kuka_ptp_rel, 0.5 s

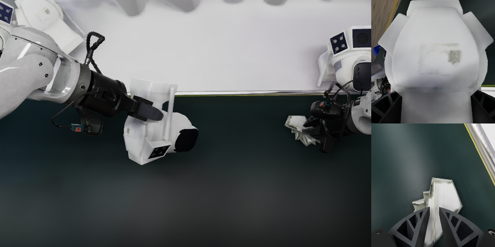R joints -169 50 97 -78 77 -14 24, 398 -320 1, 13 36 -92, 94 -35 0, 13. L joints 8 -33 14 -97 65 -50 11, 381 74 173, -7 -69 -72, 42 63 -65, 65. Camera 144 1 836, 31 0 -95, 0 -100 0

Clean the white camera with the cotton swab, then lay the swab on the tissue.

R: PTP_REL {A1 16.92, A2 -4.10, A3 -7.68, A4 -8.99, A5 -2.88, A6 2.28, A7 4.47}
R: GRIP(14.2)
L: GRIP(24.8)
